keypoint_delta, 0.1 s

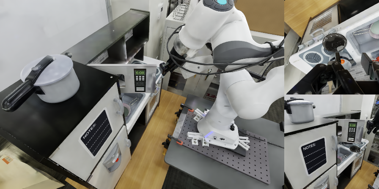R 118 420 507, -19 92 33, -86 1 -52, 41. Camera 691, 0 75 66, 100 0 0

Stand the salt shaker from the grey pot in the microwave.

R526519581494495507499494516
